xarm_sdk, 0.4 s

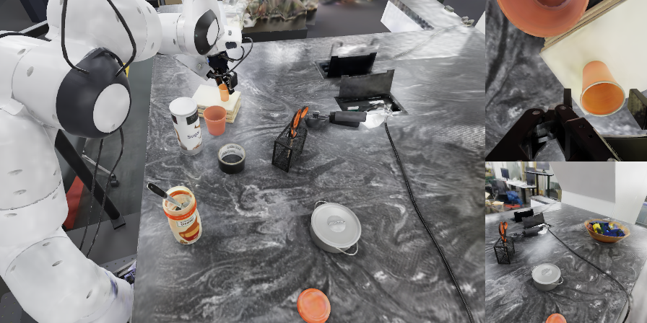R 492 494 107, 20 8 -98, -40 92 -1, 59. Camera 284 -285 697, 21 59 -78, 94 -33 0
arm.set_servo_cartesian([492.4, 493.5, 106.9, -179.7, 12.6, -156.5])
arm.set_gripper_position(561)

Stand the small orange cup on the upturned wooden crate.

arm.set_servo_cartesian([506.8, 426.6, 163.6, -179.9, 12.1, -156.6])
arm.set_gripper_position(558)
